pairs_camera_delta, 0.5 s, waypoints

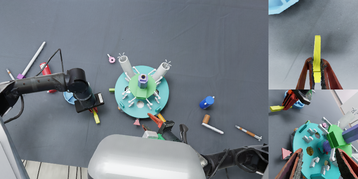R 52 114 862, -62 -55 56, 38 -84 -39, 41. L -165 90 1003, 11 50 86, 95 -32 7, 9. Camera 1027, 0 -26 -96

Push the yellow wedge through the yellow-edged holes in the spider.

R: position x=+13 y=+28 z=-29 rotation rx=-30.5 ry=-1.7 rz=+6.4 grip=+1 | L: position x=+113 y=+26 z=-81 rotation rx=-17.0 ry=+4.9 rz=-29.9 grip=-9
